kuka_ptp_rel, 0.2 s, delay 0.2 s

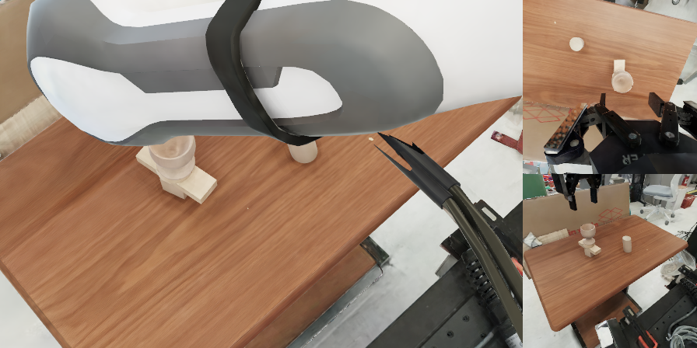R joints 10 18 1 -111 -2 130 -2, 602 121 187, -1 0 -100, -25 97 0, 70. Camera 267 278 826, 31 -26 -91, -64 -77 0

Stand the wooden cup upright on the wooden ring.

PTP_REL {A1 0.02, A2 0.06, A3 -0.01, A4 0.16, A5 0.02, A6 -0.39, A7 0.00}
GRIP(69.8)
